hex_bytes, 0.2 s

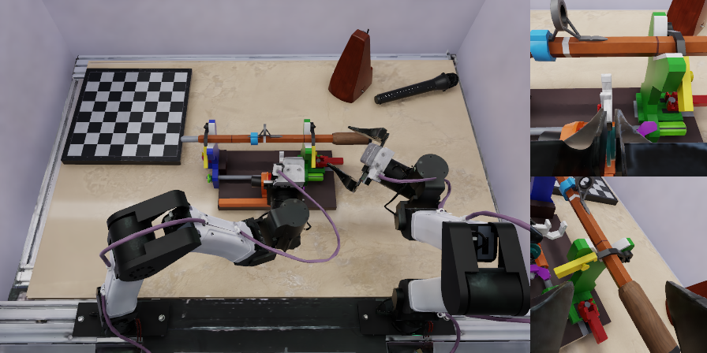R 160 781 492, -84 -4 55, 49 -52 71, 87. L 32 836 468, -1 6 100, 100 0 1, 6. Camera 957, -1 88 48, 100 1 0

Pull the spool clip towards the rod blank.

80080080080080080001381980081B801784812FFF
